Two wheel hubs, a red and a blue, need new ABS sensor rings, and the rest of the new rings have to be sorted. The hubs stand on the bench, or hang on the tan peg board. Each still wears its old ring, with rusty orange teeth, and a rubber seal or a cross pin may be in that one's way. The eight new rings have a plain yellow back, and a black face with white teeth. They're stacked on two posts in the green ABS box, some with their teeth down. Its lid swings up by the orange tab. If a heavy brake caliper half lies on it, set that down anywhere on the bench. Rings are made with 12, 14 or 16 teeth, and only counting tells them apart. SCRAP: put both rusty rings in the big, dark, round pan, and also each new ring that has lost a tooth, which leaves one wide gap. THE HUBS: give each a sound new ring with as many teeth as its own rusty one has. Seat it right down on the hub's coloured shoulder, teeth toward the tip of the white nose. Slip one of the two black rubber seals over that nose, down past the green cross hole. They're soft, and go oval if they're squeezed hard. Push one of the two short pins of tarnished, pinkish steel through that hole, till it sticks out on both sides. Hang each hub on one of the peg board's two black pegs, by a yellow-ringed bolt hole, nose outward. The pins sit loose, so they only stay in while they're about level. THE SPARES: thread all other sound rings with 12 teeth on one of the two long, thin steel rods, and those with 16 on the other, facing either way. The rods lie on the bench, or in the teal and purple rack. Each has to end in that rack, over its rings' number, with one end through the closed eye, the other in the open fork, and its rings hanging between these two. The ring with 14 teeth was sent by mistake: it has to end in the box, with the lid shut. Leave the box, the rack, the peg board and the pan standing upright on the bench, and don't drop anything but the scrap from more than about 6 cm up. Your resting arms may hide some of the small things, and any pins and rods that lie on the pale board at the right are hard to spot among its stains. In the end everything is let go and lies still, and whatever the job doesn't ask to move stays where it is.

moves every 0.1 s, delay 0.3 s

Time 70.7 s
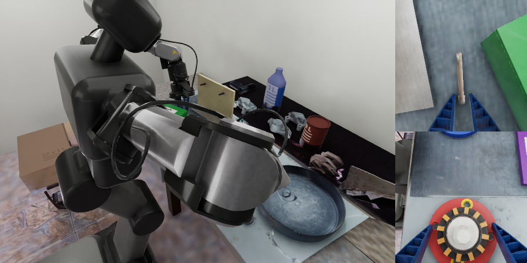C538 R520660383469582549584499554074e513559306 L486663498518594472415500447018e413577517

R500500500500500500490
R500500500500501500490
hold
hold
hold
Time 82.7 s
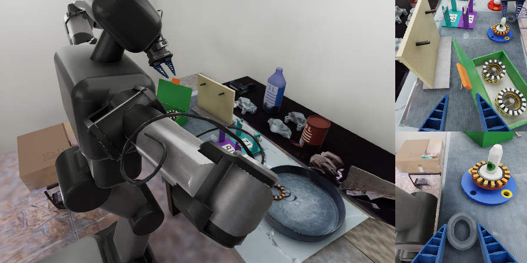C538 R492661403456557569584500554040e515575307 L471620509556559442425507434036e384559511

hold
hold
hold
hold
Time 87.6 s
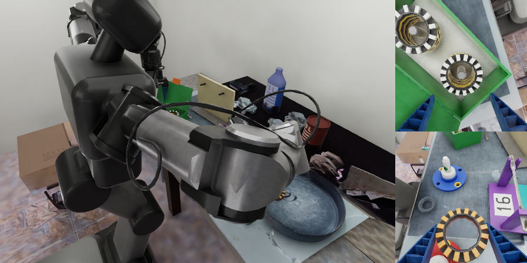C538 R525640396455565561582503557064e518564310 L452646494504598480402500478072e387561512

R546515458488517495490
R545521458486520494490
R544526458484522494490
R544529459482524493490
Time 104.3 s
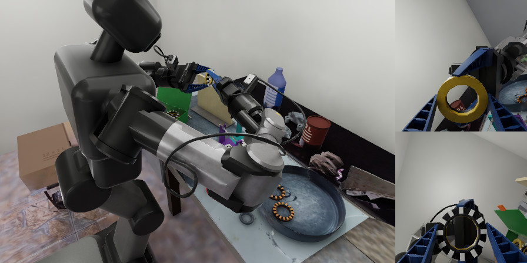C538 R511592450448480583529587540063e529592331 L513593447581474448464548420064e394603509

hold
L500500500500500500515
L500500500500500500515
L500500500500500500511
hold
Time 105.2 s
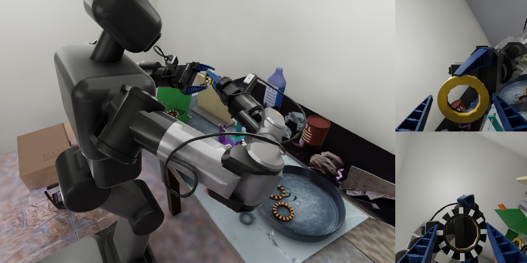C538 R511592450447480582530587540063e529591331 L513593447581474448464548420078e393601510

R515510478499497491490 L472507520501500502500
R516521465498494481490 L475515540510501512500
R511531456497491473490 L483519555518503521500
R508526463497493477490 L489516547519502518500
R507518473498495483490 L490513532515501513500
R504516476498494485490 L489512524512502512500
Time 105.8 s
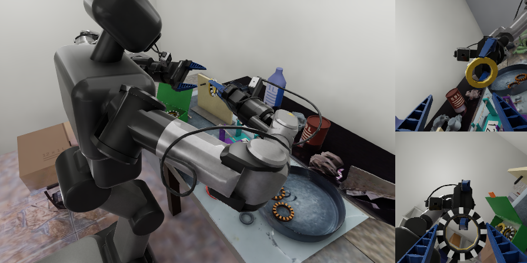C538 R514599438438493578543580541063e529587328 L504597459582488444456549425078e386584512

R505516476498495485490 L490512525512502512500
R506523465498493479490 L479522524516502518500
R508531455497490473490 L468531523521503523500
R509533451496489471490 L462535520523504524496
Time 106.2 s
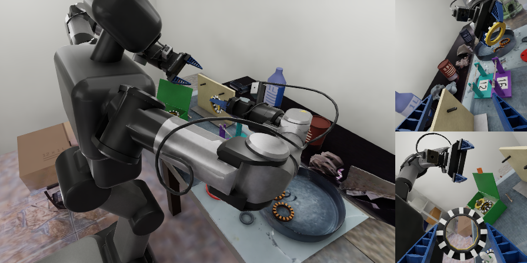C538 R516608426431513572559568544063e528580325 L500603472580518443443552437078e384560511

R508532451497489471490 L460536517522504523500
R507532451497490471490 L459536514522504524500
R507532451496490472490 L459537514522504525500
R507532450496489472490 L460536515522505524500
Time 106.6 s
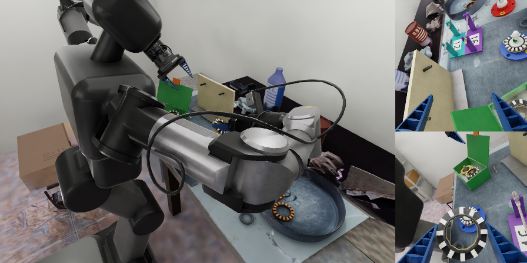C538 R519621408433543560574543552063e525572319 L486617481565558451424545453076e382550507

R507533451496489471490 L460536514521505524500e509530516
R504526461496493478490 L460536513521505524500
R501518471497495486490 L461536513520504524500
R500509485499497493490 L472527509515504518500e524544516
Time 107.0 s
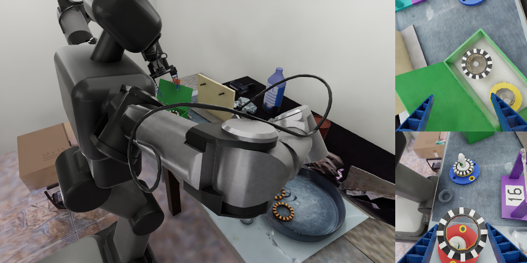C538 R523635388450572548577511563063e517561310 L468633488534590473408525469075e383551507

R500503495 L481519504510503512500
L490509502505502506500
L497503500
hold
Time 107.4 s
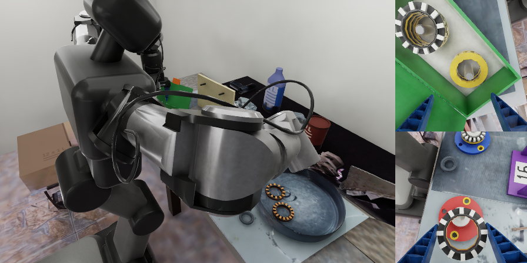C538 R524641378461582543574500568063e510553306 L454646493503600497403503477075e391568515

hold
hold
R490505509500500499490
R481510518499500498490
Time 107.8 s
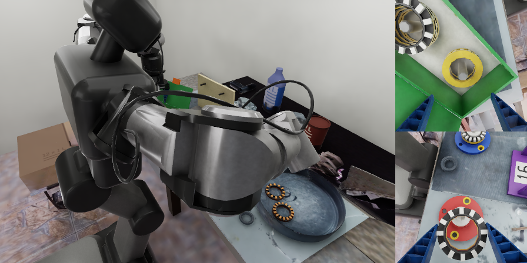C538 R524641378461582543574499568063e510553306 L452647494500600499402500478075e393571515

R484518512
R493524505
R498528500
R498528500
R499517500
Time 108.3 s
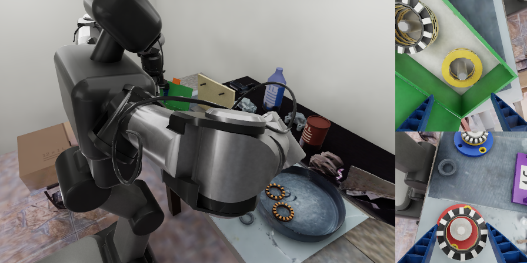C538 R520646382463583542574498568063e511555306 L452648494500600499402500478075e393571515

R498505500
hold
hold
hold
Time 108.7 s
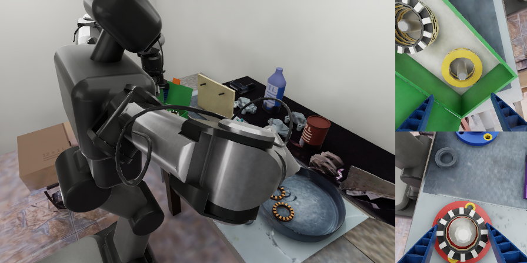C538 R519655382463583542574499568063e514560307 L452648494500600499402500478075e393571515

R500502500
R500504501
R499505501
R500505500
R500505499
R500505500
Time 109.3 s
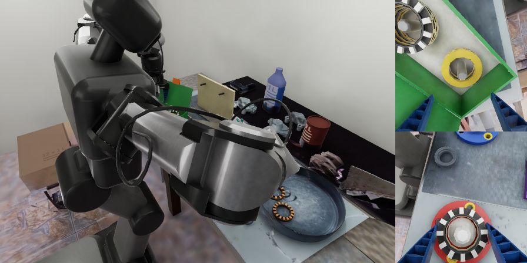C538 R519656383463583542574498568063e514561307 L452648494500600499402500478075e393571515

R500503500
R500503500
R500505500
R499505500
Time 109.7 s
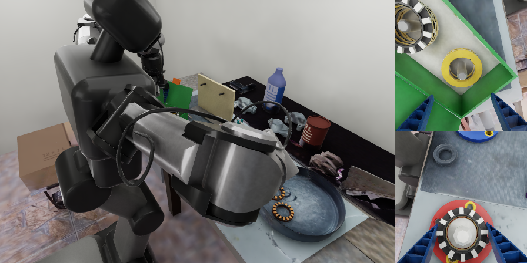C538 R519657383463583542574499568063e515562308 L452648494500600499402500478075e393571515

R499505500
R500503500
R500502500
R500500500
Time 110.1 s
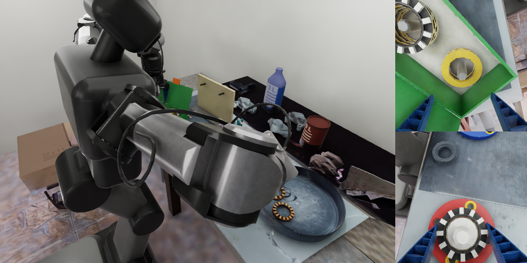C538 R519659383463583542574499568063e515563308 L452648494500600499402500478075e393571515

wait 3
R500500500500500500515
R500500500500500500515
R500500500500500500511
hold
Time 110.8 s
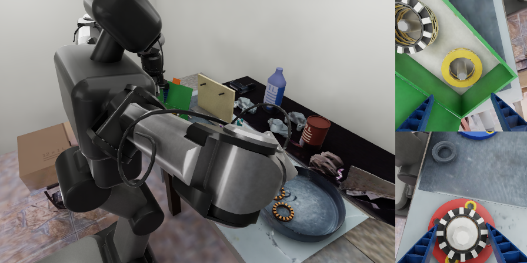C538 R519659383463583542574499568065e515563308 L452648494500600499402500478075e393571515

hold
hold
hold
L502504491
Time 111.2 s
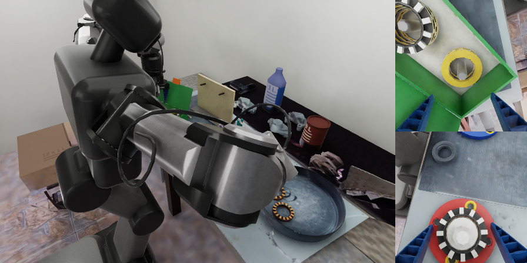C538 R519659383463583542574499568077e515563308 L452648494500600499402500478075e394572515

L503507482
L503516483
L502524490e509506502
L500522494e506499501
L499515499
L500509501
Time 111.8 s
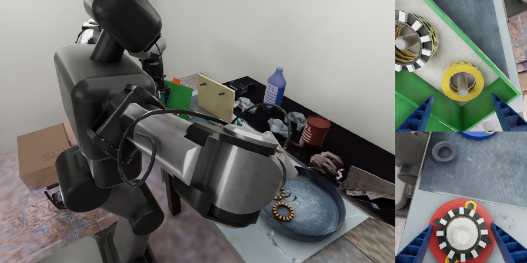C538 R519659383463583542574499568077e515563308 L453653489500600500402500478075e397576516

L500506499
L500503499500499500479e503493501
L499501499500499500479e503492501
L500499501501500500489
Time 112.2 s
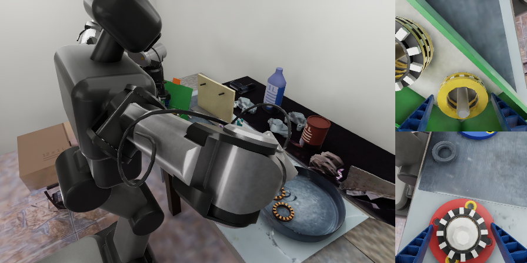C538 R519659383463583542574499568077e515563308 L453658488500600500402500479074e398576516

L501500500500500500491
L501500499500500500490
L501499499500500500490
hold
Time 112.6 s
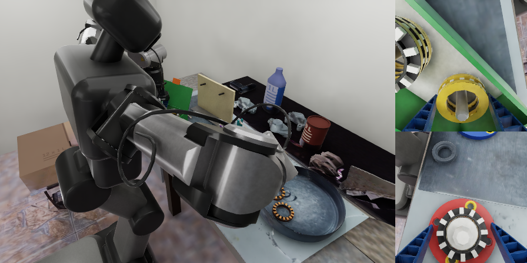C538 R519659383463583542574499568077e515563308 L453659488500600500402500478063e399575516

hold
hold
hold
R500482509502502506500 L500474500
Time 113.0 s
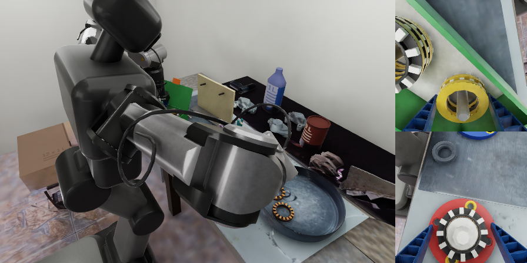C538 R519659383463583542574499568077e516563308 L453659488500600500402500478064e398574516

R499465518504503511500 L500448500
R502448530506504514500 L519451502495499490490
R501438535507506518500 L533465498489498483490
R503438542510507521500 L542465497484496479490
R502443545510507524500 L550459495480496475490
R501449549511508527500 L552457498479494473490
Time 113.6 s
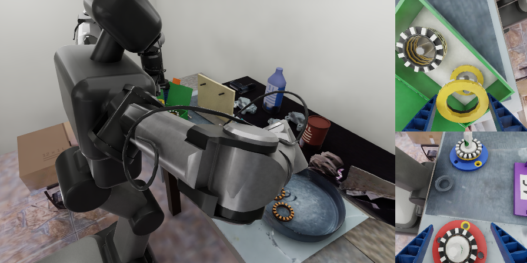C538 R518643391450572549577510563077e517564310 L457643486507599492403505478064e394564515

R501451553512509529500 L551458497479494474490
R500454553512509531500 L547460492479495475490
R500455554512508531500 L544462486478495474490
R500465543509507525500 L530475485482495481490
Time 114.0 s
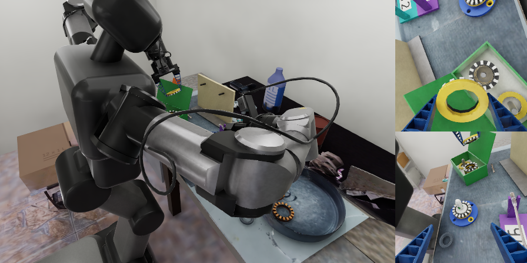C538 R518620410436541565576530557077e523572317 L478626482543583465411532468064e385554510

R499474531507505518500 L518486485487496487490
R499477526506505516500 L516487482489498488490
R500477527506505516500 L515487482488498488490
R499483520505503512500 L515487480488498487490
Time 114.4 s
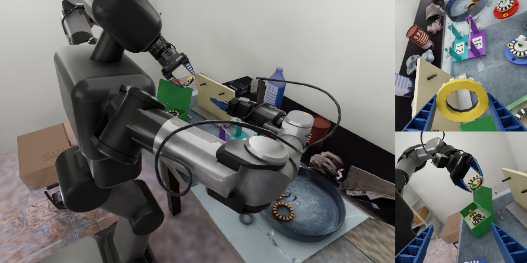C538 R518603430435504576566551555077e528583325 L494611476568552449427549452064e384554509

R499488514503502509500 L514488478488498488490
R500489512503502508500 L513488477488498488490
R499489512503502507500 L513487477488498487490
R499493507502501504500 L519481468483497481490
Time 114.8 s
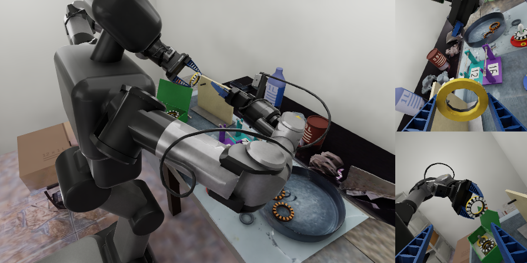C538 R519595439441486579559559555077e529589329 L501605468578529444438553442064e385562511

R499497502 L525474459478497476490
L520477465481498480490
L514484475487498486490
L508494489494498494490
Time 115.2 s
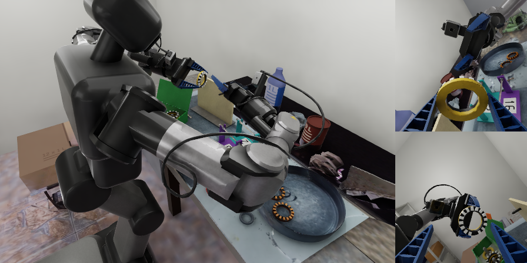C538 R518592443444479580556562555077e529591330 L508598456583497444454553429064e387586512

L502500497
L501502501
hold
hold
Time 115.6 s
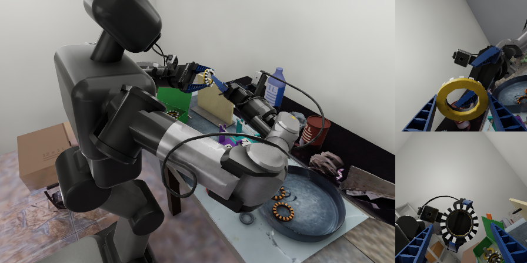C538 R518592443444479580556562556077e529591331 L513592447581474448464548420064e392612504

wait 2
R493500506
R485501512499499500500
R480501514
R481501514499498499500
R486501509
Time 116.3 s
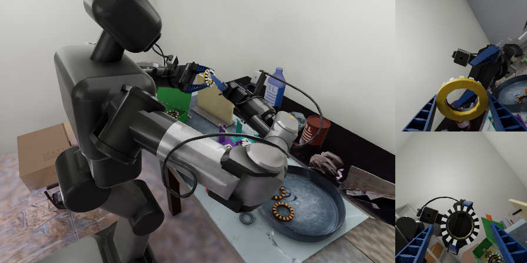C538 R517592445444479580556562555077e529592331 L513593447581474448464548420064e392612504

R492500505
R497501502500500500475
R498501501500500500475
R499500501500500500486
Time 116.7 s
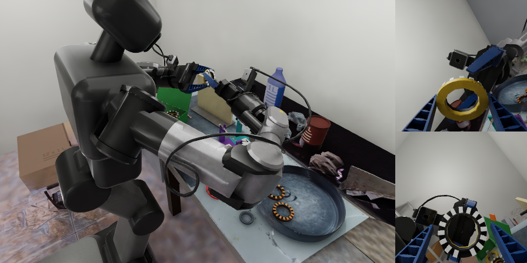C538 R511592449442480579555562556077e529593333 L513593447581474448464548420064e392612504

R499500500500499500490
R499500500500499500490
R498500500500500500490
hold
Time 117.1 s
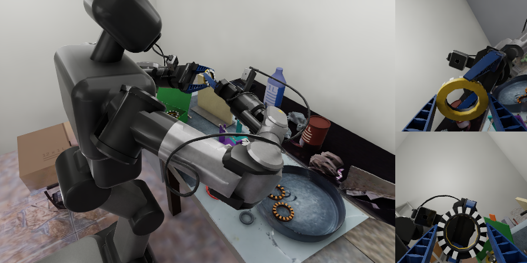C538 R511592450443480579555562556063e529593333 L513593447581474448464548420064e392612504

hold
hold
hold
hold
